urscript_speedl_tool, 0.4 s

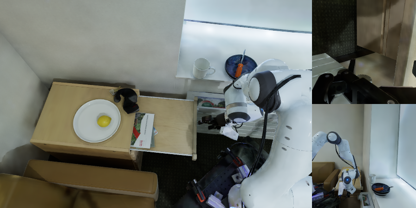R 266 1173 451, -65 76 5, -76 -65 9, 84. Camera 1321, -1 89 45, 100 1 0

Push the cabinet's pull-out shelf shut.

speedl(in_tool([0.000, 0.001, -0.001, 0.00, -0.01, 0.00]), a=5)
rq_move(1)
